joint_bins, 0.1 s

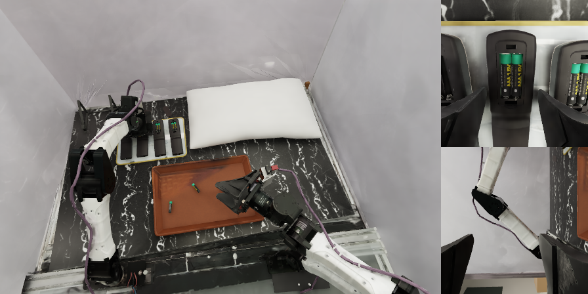R joints 41 35 16 18 -7 91, 183 -67 235, 66 75 -3, -2 -2 -100, 82. L joints -6 136 112 -34 -6 -9, 558 258 24, 54 4 -84, 8 -100 0, 62. Camera -83 -50 917, 52 -3 -85, -8 -100 -1

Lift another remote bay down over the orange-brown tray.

128 128 128 128 128 128 235 128 128 128 128 128 128 147
